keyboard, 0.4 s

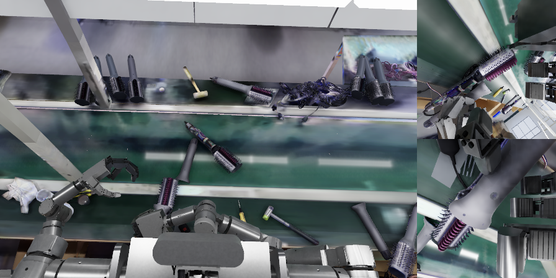R -189 1130 228, 11 91 39, 98 -4 -18, 30, tips -58 -69 134, -70 -117 137, -37 -113 120, -6 -90 65. L -312 1037 358, 65 53 -55, 57 14 81, 66, tips -58 75 134, -70 147 128, -49 175 130, -11 105 32. Camera 1227, 2 87 48, 100 -2 0

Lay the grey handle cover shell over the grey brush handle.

R> a1 f6 x1 thumb 0 -1 -1
